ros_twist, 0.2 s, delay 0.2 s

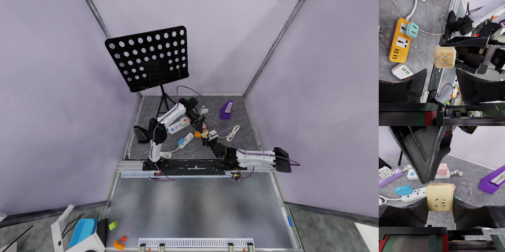R 188 -79 181, 89 42 -15, 44 -90 8, 57. L 219 -36 208, -43 -67 -60, -62 -26 74, 79. Camera -151 35 941, 48 0 -88, 0 -100 -1

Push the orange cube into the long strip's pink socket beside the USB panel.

right_twist: {linear: {x: 0.000, y: -0.002, z: 0.003}, angular: {x: 0.00, y: 0.01, z: -0.01}}
right_gripper: {position: 0.044}
left_twist: {linear: {x: 0.002, y: 0.001, z: 0.000}, angular: {x: 0.00, y: 0.00, z: 0.00}}
left_gripper: {position: 0.080}
